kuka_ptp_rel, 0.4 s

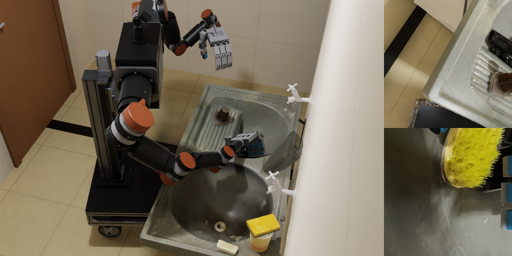R joints 142 -88 0 36 -5 20 -145, 582 -156 -92, 20 -42 -88, -84 -54 6, 70, tips -100 -54 143, -120 -141 144, -91 -156 141, -64 -173 139. L joints -100 -70 -125 102 -106 -107 -118, 410 360 163, 1 -1 -100, 72 -69 1, 99, tips -103 48 144, -132 166 143, -102 181 142, -71 192 139. Torso joints 511. Base. Head 0 43. Camera 343 -1852 1720, -1 73 -69, 100 2 0

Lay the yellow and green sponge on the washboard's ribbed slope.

R: PTP_REL {A1 -4.90, A2 6.46, A3 12.10, A4 28.17, A5 -9.34, A6 -29.19, A7 3.52}
R: GRIP(73.9)
L: GRIP(98.9)
